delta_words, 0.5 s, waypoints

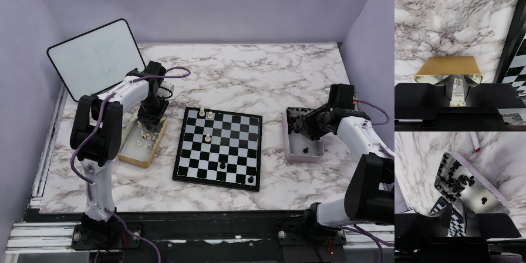R 356 872 499, 0 87 50, 48 44 -76, 30. L -152 931 534, 6 99 12, 94 -1 -35, 24. Camera 953, 1 88 48, 100 -1 0

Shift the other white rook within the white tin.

R left 4 down 3 away 4 tipleft 1 open 1 L right 3 down 4 near 1 tipaway 0 close 24
